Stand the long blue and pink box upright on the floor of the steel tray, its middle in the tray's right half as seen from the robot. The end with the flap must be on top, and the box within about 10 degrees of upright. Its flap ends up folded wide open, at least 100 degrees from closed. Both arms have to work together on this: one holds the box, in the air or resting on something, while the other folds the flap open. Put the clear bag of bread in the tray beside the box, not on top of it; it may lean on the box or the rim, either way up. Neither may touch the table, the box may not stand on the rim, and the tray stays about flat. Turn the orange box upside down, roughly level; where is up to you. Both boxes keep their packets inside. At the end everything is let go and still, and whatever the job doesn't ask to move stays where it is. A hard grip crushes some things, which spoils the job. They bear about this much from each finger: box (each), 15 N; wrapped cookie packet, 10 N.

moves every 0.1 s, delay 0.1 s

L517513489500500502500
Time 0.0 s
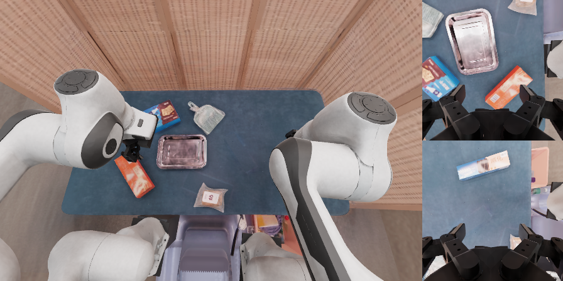C570 R561641283499600498489498401085e548556166 L440644298498600498484498401085e424557181

L533525478501499504500
L550537468502499506500
L551538467503499506500
L552538467502498506500
L553539468502498506500
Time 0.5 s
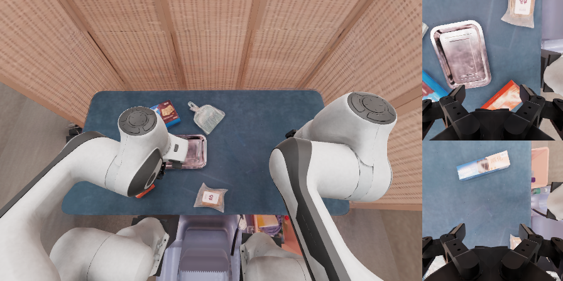C570 R561641283499600498489498401085e548556166 L462660283488599500485499401085e425557180

L553540468501499507500
L553540468501499507500
L553539468501498506500
L553537468502498506500
L551537469501499506500
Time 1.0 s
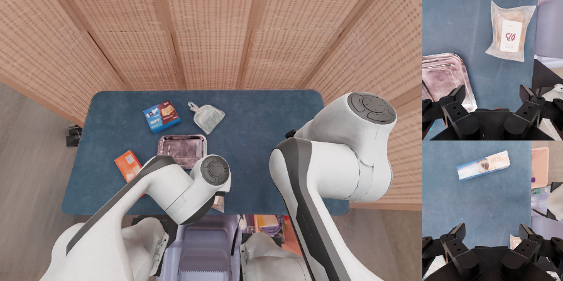C570 R561641283499600498489498401085e548556166 L488680265477597502487499401085e433553194

L550536470501499506500
L538528480501499504500
L528520486501499503500
L511509495
L505503498
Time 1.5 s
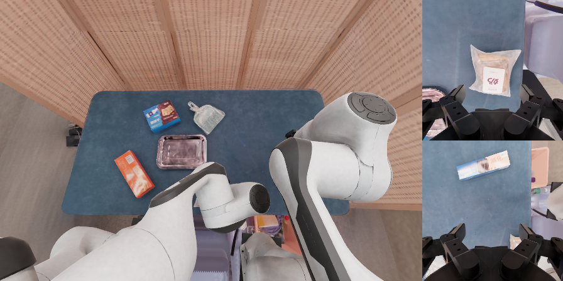C570 R561641283499600498489498401085e548556166 L505693254470595503489500401085e445550215

L500499502
hold
hold
hold
L494517500500502501500
L488535500500503501500
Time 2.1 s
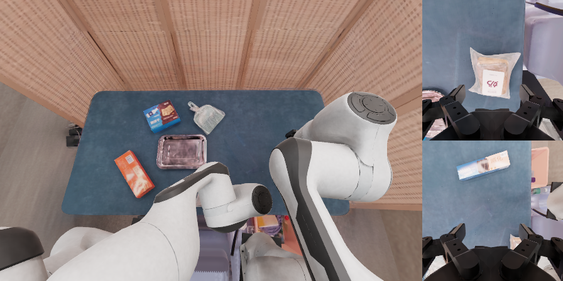C570 R561641283499600498489498401085e548556166 L504694255469595505487501401085e447551222

L487545500
L489541502499501498500
L493527505501501499477
L496521500501500500477
L499510500501500500481
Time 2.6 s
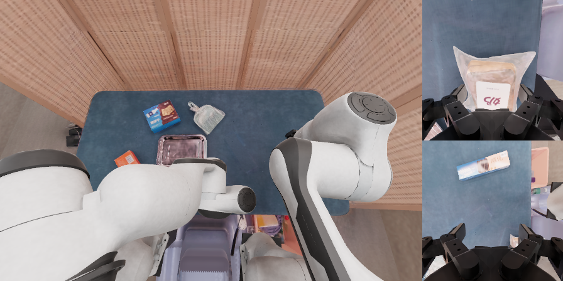C570 R561641283499600498489498401085e548556166 L498712255469595504485500401072e450556242

L501503501500500500490
hold
hold
hold
hold
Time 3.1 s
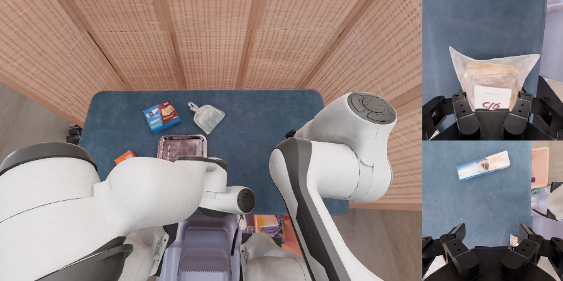C570 R561641283499600498489498401085e548556166 L499712255469595504485499401062e450555237

L500482500
L500465500
L499458501
L498465498
L499485497
L499496501
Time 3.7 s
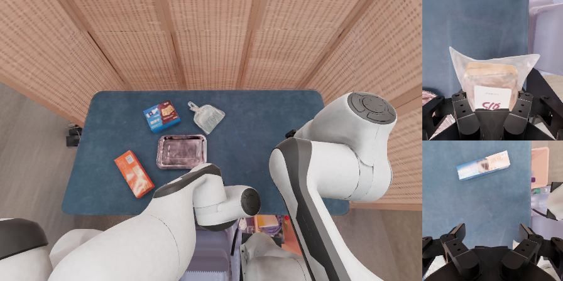C570 R561641283499600498489498401085e548556166 L499697255469595505485500401062e447551219

L499503499
hold
hold
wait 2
L487500515501489500500
L474500530501478500500
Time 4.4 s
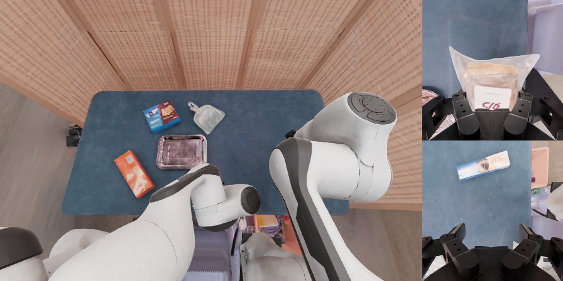C570 R561641283499600498489498401085e548556166 L498698256469595504491501400062e446550218

L463499543499472500500
L464499542499471499500
L465499540499470499500
L465500540499470500500
L465500542498470500500
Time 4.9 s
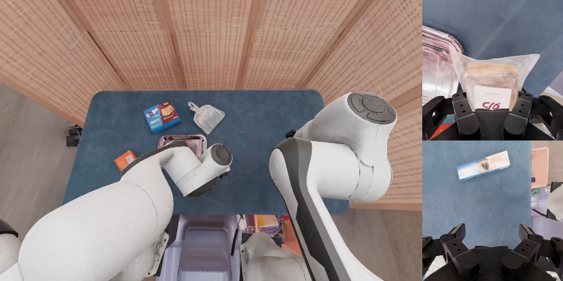C570 R561641283499600498489498401085e548556166 L478697278473595487545501411062e442550225

L466499543499470500500
L465499543500470500500
L464499543500470500500
L465501542499471500500
L466502542499471500500
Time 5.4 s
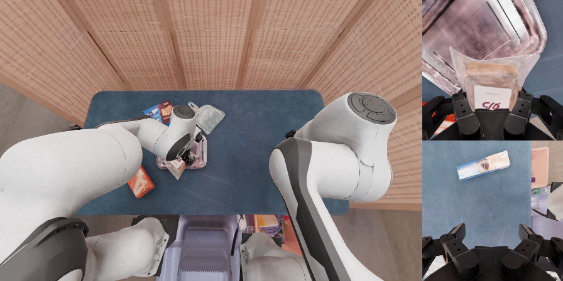C570 R561641283499600498489498401085e548556166 L459697301485595474587500450062e435553240

L473510534499477500500
L480517526499482500500
L492528512499491500500
L498533506
L501528500500500500518
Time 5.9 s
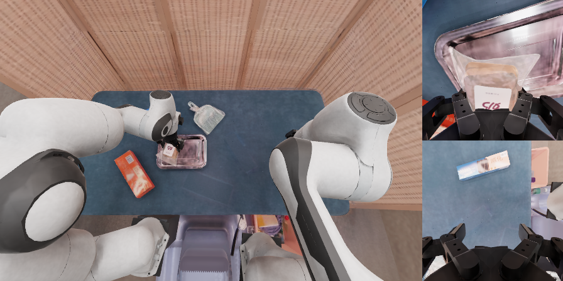C570 R561641283499600498489498401085e548556166 L450707312492595470597500474062e428558254

L501521501500499500518
L499508503501499500514
L500503502500500500505
hold
hold
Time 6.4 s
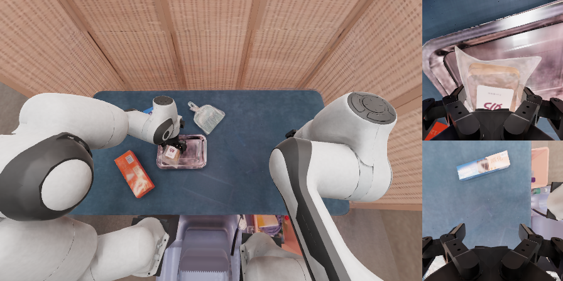C570 R561641283499600498489498401085e548556166 L450712312492595470597500475080e427561260

hold
hold
hold
R480508496495509502460
R459516491489517505460
R440524488484522506460
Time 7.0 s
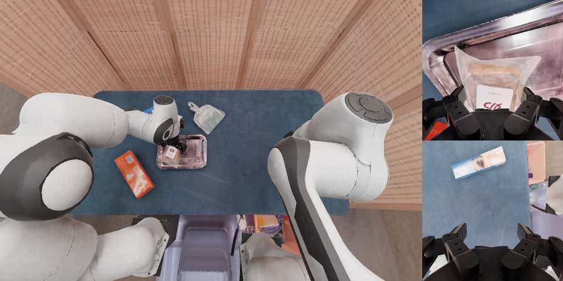C570 R553644280495600491476490403071e548555169 L450712312492595470597500475080e427561260

R437524490484525506460
R437524488484526507460
R437524488484526507460
R437525488483526507460
R436526488483526507469
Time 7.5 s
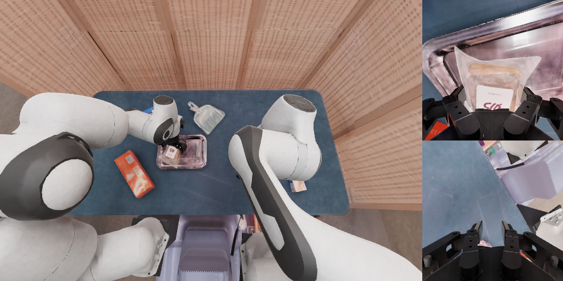C570 R520657274473591469439459432022e547551183 L450712312492595470597500475080e427560258

R436526489484526507478 L500479500
R436526488485526507488 L500458500
R436525488485526507500 L484442499497506497460
R435526488484526507500 L469444497493511494460
R436526489484526507500 L448468499488515489460
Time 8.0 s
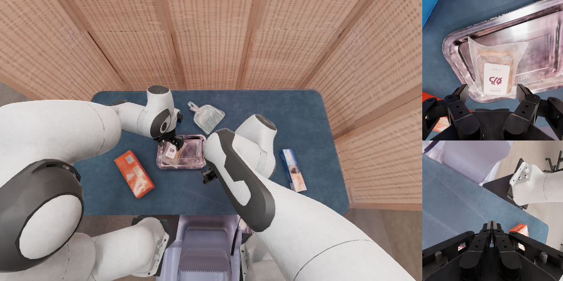C570 R487670267445575464424437483001e545549199 L444693312493594466594495467066e427556250

R436526489484526507500 L438484502486520487460
R436526489484526507499 L435497501485522486460
R435526488485526507499 L435499502485522487460
R435526490485526507499 L436499503485522487462
R435526490485526507499 L436500504485522487471
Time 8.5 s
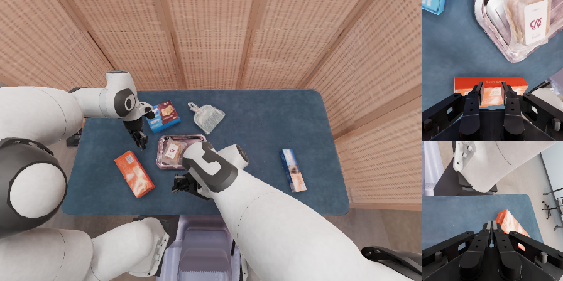C570 R454683261422557476438431538001e538552218 L410688312497583444570461440019e417560255

R438525491485525506499 L439507503486520488481
R441525492486525506499 L443512503487519489490
R455518494490519505499 L459514503491514492500
R468514496493514503499 L471511503493510494500
R487506500497506501499 L488503502497505497500
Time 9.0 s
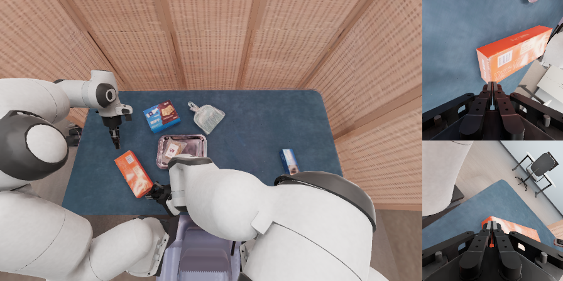C570 R429693257411546496465440572001e528560235 L385694312493571430541438433001e406570267

R495501501 L497499501
L501499501
hold
hold
hold
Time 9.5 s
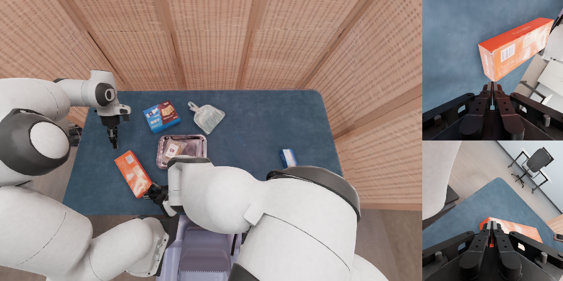C570 R428694257411545497466439572001e526563239 L384694313493570429540437434001e405573269

R499511501 L502511498
R497522502 L503522496
R496530503 L503529495
R496527505 L502527497
R497520504 L501519499
R497517503 L501517499
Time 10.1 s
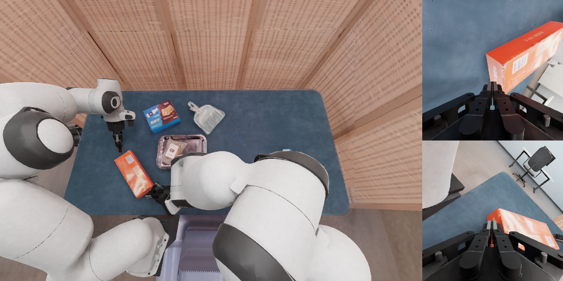C570 R427705258411546496466440572001e523569247 L386706311493570429540437434001e404576272

R496511504 L502511497
R495505506 L503504495
R495500507 L503498495
R496501504 L503498496
R498502502 L502501497
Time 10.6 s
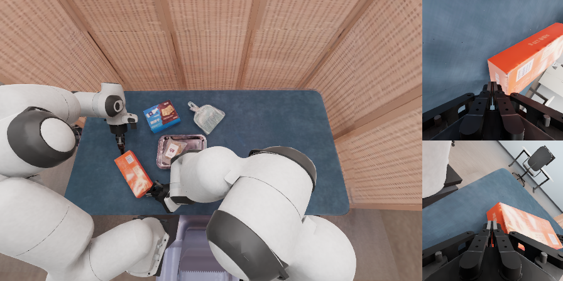C570 R425708260411546497466439572001e521572249 L387708309492570429540438433001e404576272

R499501502 L502501497
R499501502 L502501497
R499501502 L502501497
R499501502 L502501497
R499501502 L502501497
R499501502 L502501497
R499500502 L502501497
R499495507503497496499 L495496497503496496499
R500490512506492492499 L489491496506491492499
R499486519510488489499 L480487494510487489499
R498485519511487489499 L479487492510487488499
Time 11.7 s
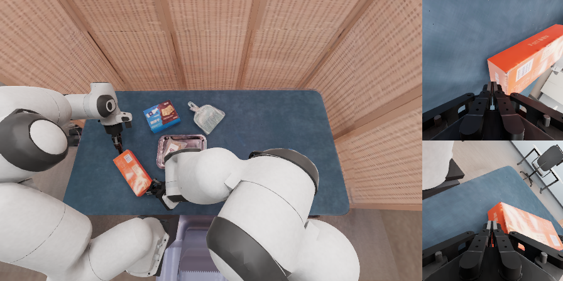C570 R425705264417554492453437562001e521570247 L381705309507576436543440433001e401573267

R498491519512486489499 L483492493512486488499
R498492520512485489499 L484494493513485488499
R496492522513485489499 L482494492515485488499
R496493522514485490499 L483494490515486489499
R494494521515485491499 L485495492515486490499
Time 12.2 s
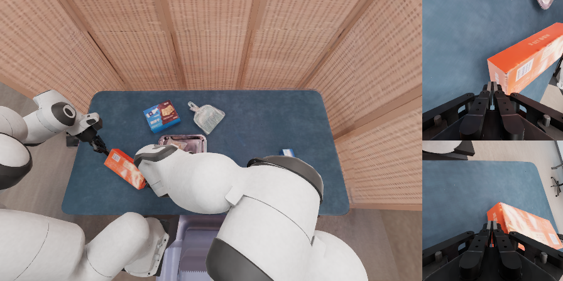C570 R424701275432573487427438530001e520568243 L370701306537585463550448431001e394567254

R494495522515485492499 L487496492516485491499
R493494523516485493499 L486496491517485492499
R492495522516485494499 L486496489517485493499
R491497523517486495499 L488497491517486494499
R489498523517486495499 L489498493518486495499
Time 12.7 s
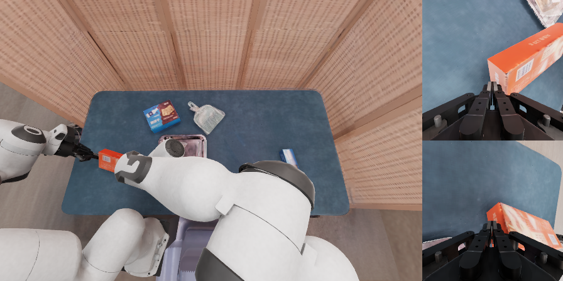C570 R421698287445583494417445489001e516569241 L361700302553585502563461433001e391563243

R488500523517485496499 L490498492518486496499
R488500522517485498499 L490498491518486497499
R487501523517485499499 L492500492518486498499
R486503522516486500499 L493503492518486500499
R486504518514487501499 L494503493516487501499
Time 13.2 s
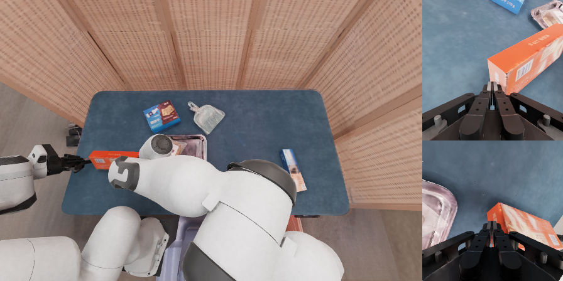C570 R416699300449586507423458451001e512573243 L354700297550576542580479443001e389561235

R487503515513489502499 L496502495514489501499
R493505502507494501499 L500504495507495500499
R497507490 L503507492
R499507483 L505507491
R500506483 L505507490
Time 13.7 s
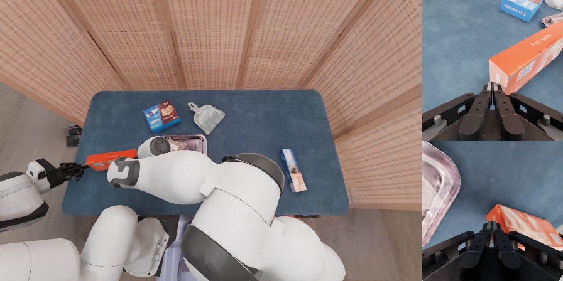C570 R414701301447584512429464440001e511577247 L352702293544571555585486450001e388561231

R504503489 L501504492
R508500494 L496501495
R508498500489499499499 L494499500490501498499
R507498502478499497499 L493498502479500497499
R502497505469499496499 L497499506469502497499
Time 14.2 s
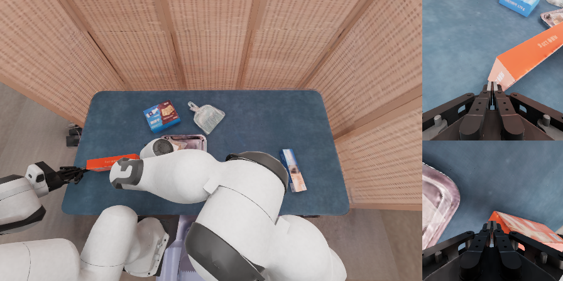C570 R416701299449586494428453449001e512579250 L350703291547579540585474454001e387562234

R500500506466500495499 L499499506466501496499
R500507503464499495499 L498502500464501495499
R499504505465499495499 L496502500464501495499
R497501504469499496499 L496502502468501495499
R497501503472499497499 L497501504472500496499
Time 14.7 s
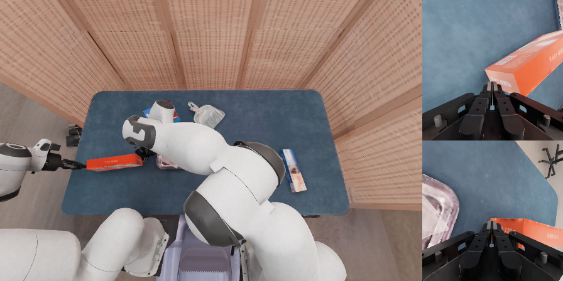C570 R417702301455572448424438480001e512588257 L351703292553585493581447476001e387565243

R497501502485499498499 L497501500485500498499
R499500501496499500499 L496500499495501500499
R498496497 L499499498
R498497495 L500500498
hold
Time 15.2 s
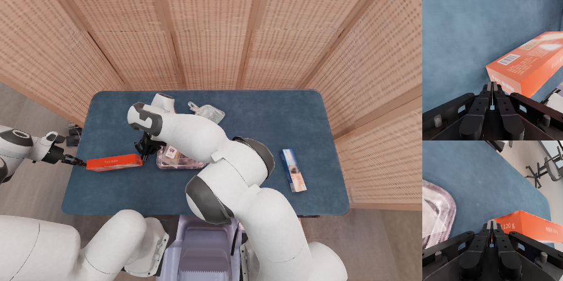C570 R416703301456566439423438487001e511597263 L350703292554582482581443483001e385569249

hold
R499498499
R499498498
hold
hold
